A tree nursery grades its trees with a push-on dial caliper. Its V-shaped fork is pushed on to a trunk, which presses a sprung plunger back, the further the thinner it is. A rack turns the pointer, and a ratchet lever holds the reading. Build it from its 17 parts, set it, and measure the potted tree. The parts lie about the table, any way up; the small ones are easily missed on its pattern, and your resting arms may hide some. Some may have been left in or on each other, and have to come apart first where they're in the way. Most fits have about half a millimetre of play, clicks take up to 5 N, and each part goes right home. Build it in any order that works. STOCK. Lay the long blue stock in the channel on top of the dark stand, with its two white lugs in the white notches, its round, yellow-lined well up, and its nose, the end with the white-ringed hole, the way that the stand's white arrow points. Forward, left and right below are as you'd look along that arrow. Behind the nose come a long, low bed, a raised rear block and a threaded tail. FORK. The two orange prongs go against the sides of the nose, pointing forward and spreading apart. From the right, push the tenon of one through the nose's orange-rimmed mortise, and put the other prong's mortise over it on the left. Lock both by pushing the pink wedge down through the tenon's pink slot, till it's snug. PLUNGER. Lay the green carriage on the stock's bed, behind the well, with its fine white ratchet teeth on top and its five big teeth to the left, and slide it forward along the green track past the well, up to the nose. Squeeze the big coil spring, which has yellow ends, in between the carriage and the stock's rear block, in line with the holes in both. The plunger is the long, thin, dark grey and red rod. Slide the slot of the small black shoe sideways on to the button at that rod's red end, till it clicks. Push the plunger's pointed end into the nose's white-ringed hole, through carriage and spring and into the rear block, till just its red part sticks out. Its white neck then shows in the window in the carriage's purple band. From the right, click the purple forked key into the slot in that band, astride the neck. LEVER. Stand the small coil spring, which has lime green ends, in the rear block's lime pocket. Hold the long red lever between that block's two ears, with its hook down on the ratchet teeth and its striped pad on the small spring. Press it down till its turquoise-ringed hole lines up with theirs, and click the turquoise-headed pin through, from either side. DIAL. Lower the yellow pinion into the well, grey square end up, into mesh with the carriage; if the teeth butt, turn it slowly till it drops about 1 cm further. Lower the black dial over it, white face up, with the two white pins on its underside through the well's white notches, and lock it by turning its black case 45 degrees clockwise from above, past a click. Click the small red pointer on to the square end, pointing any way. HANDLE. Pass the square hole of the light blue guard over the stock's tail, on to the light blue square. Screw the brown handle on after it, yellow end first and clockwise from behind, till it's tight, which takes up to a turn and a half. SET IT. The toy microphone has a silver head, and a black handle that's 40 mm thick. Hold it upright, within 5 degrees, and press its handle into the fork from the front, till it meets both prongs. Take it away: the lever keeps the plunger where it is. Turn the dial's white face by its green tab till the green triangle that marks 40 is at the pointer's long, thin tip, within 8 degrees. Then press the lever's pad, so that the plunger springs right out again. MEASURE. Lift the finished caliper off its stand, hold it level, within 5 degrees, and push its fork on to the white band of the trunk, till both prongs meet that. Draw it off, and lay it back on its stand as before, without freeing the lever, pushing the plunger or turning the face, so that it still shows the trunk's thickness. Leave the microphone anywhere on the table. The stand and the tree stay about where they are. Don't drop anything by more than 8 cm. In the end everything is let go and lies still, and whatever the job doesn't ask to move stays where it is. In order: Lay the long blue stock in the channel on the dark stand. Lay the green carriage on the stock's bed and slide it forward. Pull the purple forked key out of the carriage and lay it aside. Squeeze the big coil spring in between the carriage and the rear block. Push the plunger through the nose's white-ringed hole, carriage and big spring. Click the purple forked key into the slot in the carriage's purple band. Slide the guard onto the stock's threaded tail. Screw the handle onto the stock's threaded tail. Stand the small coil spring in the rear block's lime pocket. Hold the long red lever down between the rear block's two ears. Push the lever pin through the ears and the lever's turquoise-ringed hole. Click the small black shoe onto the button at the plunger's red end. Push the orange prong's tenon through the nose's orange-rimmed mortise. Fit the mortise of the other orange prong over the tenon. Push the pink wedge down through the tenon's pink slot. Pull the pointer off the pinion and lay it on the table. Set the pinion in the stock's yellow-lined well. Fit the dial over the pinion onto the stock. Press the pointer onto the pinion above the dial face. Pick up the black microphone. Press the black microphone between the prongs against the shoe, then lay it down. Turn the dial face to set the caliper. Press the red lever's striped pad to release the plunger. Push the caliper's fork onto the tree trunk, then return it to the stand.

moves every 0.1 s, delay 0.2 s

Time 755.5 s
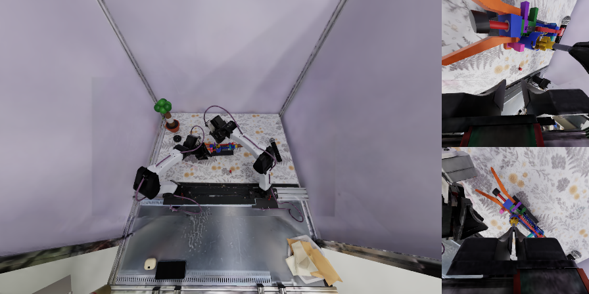C560 R492697372462586534566499575006 L479714352560574530574435514036

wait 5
R500502500
R499503500
R499504499
R499505499
R499506499
R499504499
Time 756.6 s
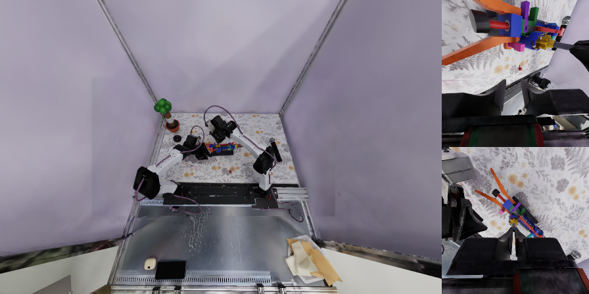C560 R492697373462586535566499575006 L479714352560575530574435515036

R498503499
R498503499
R499503499
R498503499
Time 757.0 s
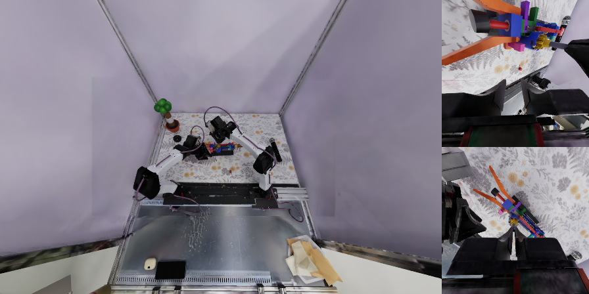C560 R492699373462586534566499575006 L479714351560575530574435514036

R499503498
R499502498
R499500498
R499497498
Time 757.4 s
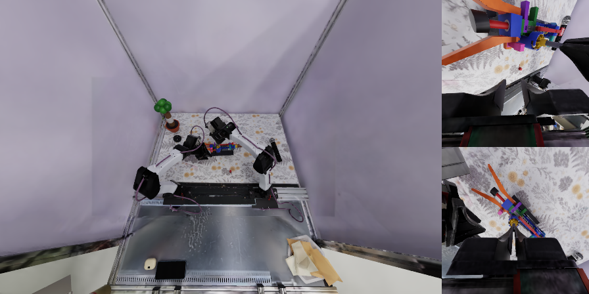C560 R492701373463586534566499575006 L479714351560574530574435514036

R499494498
R499494498
R499494498
R499495498
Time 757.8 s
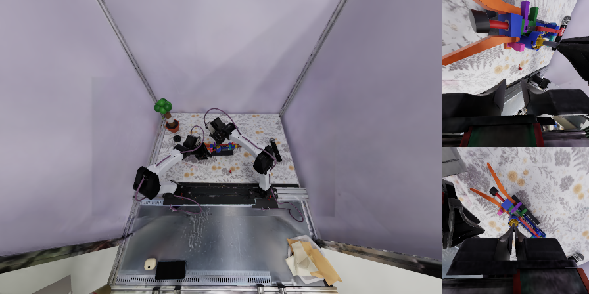C560 R492702373463586534566499575006 L479714351560574530574435514036

R499495498
R499496498
R499498499
hold
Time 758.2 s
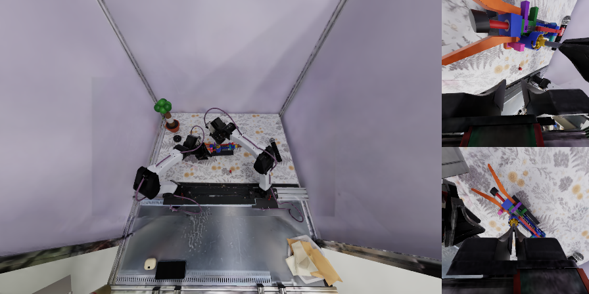C560 R492701373462586534566499575006 L479714351560574530574435514036

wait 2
R499502501
R499504501
R499506501
R499508501
R499510501
R499509501
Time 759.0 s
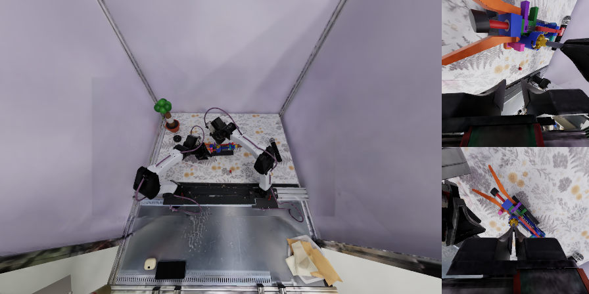C560 R492701373462586535566499575006 L479714351560574530574435514036

R499509500
R500510500
R500507499
R500502500
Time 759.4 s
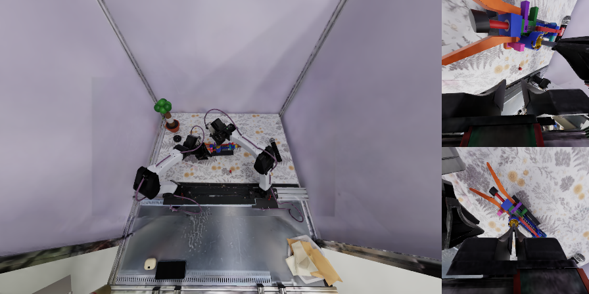C560 R492703373462586534566499575006 L479714351560574530574435514036

hold
hold
hold
hold
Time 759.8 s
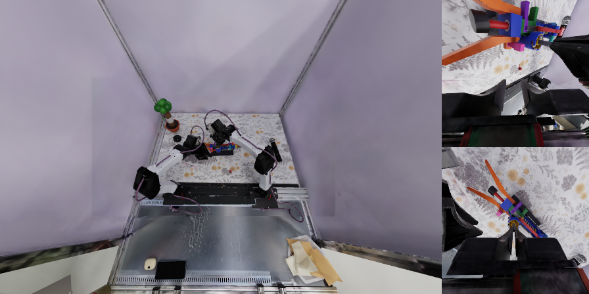C560 R492705373462586534566499575006 L479714351560574530574435514036

hold
R500501500
R499501501
R499502501
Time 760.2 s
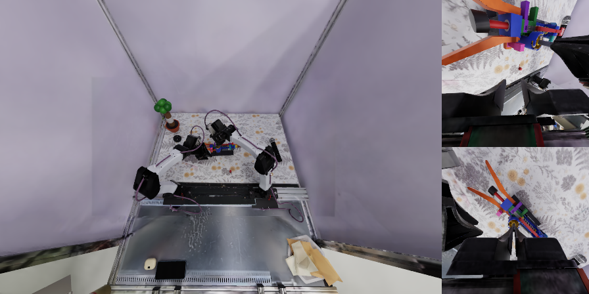C560 R492705373462586534566499575006 L479714351560574530574435514036

R499503501
R499504500
R499505500
R499505500
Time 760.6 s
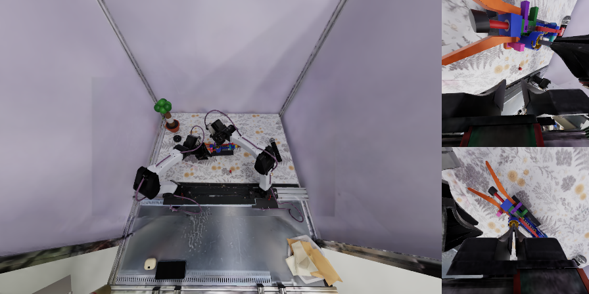C560 R492705373462586535566499575006 L479714351560574530574435514036

R499504501
R499504500
R499504500
R499504500
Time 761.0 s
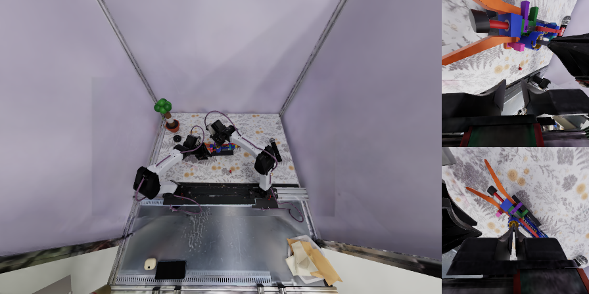C560 R492706373462586534566499575006 L479714351560574530574435514036

R499504500
R499503500
R500503500
R500502500
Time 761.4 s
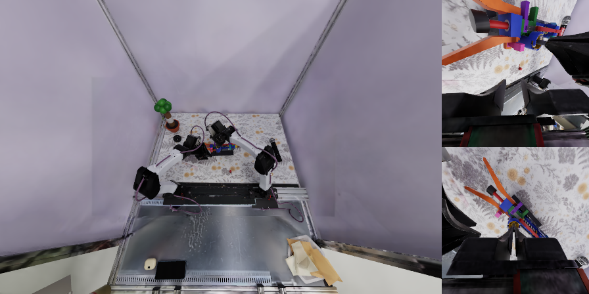C560 R492708373462586534566499575006 L479714351560574530574435514036

hold
hold
hold
hold
